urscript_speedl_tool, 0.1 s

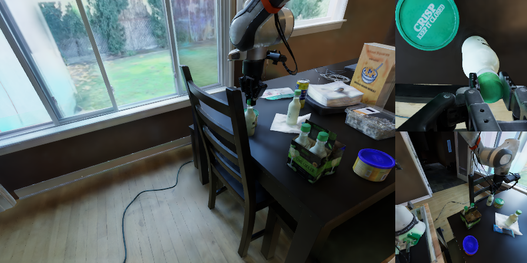R 189 334 715, 1 100 0, 45 -1 -89, 26. Camera 494, -4 54 84, 100 8 0

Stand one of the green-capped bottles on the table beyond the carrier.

speedl(in_tool([0.000, 0.000, 0.000, 0.00, 0.00, 0.00]), a=5)
rq_move(215)
